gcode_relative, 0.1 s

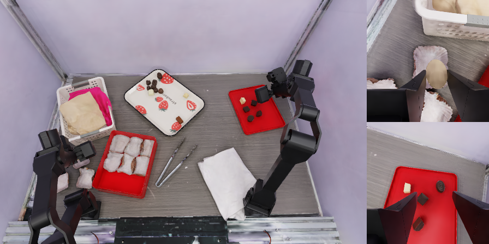R 473 -423 132, 60 20 -78, 36 -93 4, 50. L 195 382 71, 41 14 -90, 42 -91 5, 24. Camera -115 -48 920, 48 0 -88, -1 -100 0

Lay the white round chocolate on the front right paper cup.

T1 G91 G1 X0.0 Y0.0 Z0.0 A0.0 B0.0 C0.0 S49.8
T2 G91 G1 X0.3 Y-0.5 Z1.3 A-0.1 B0.0 C-0.2 S17.8
